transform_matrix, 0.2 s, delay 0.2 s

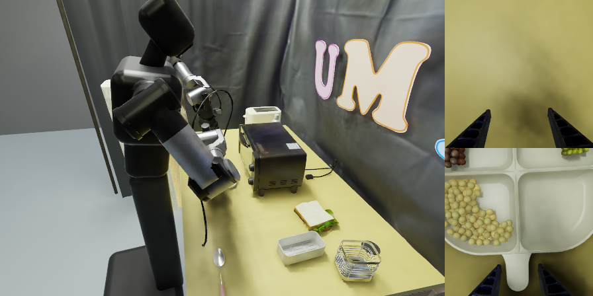R 223 12 27, 17 23 -96, 81 -59 0, 38. L 288 345 117, 28 20 -94, 57 -82 0, 59. Camera 14 -826 728, 24 83 -50, 96 -28 -1
right matrix: 0.563 0.809 0.167 0.223 0.777 -0.587 0.225 0.012 0.280 0.003 -0.960 0.027; gripper: 0.038
left matrix: 0.774 0.571 0.275 0.288 0.537 -0.821 0.195 0.345 0.337 -0.003 -0.941 0.117; gripper: 0.059

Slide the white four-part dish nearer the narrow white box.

right matrix: 0.564 0.809 0.165 0.222 0.779 -0.588 0.219 0.013 0.274 0.005 -0.962 0.026; gripper: 0.025
left matrix: 0.774 0.571 0.275 0.288 0.536 -0.821 0.195 0.345 0.337 -0.003 -0.942 0.117; gripper: 0.060
